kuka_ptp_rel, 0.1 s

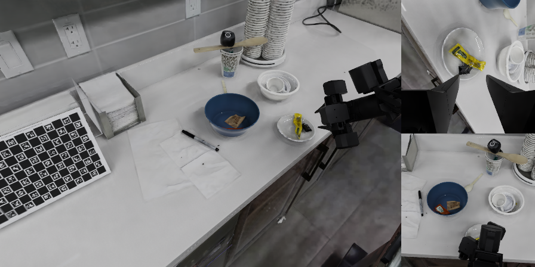R joints -8 88 67 -31 -2 -76, 407 -53 84, 62 -6 -78, 72 -35 60, 41. Camera 210 570 605, 53 -43 -74, -62 -78 1

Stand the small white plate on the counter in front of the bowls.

PTP_REL {A1 0.18, A2 6.69, A3 9.57, A4 -9.85, A5 0.49, A6 1.03}
GRIP(39.2)
